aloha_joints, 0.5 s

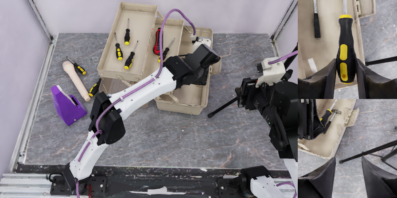R joints 10 40 57 -37 1 0, 248 -255 306, 92 17 -34, 18 -98 0, 46. L joints -54 129 129 -47 -21 -32, 367 -135 196, 65 -32 -69, -30 -94 15, 29. Camera -169 17 962, 50 3 -87, 2 -100 -3
[-0.949, 2.244, 2.248, -0.822, -0.359, -0.558, 0.33, 0.183, 0.702, 0.996, -0.640, 0.009, 0.006, 0.51]

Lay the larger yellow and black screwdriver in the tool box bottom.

[-0.957, 2.313, 2.262, -0.869, -0.445, -0.536, 0.00, 0.183, 0.702, 0.996, -0.640, 0.009, 0.006, 0.51]
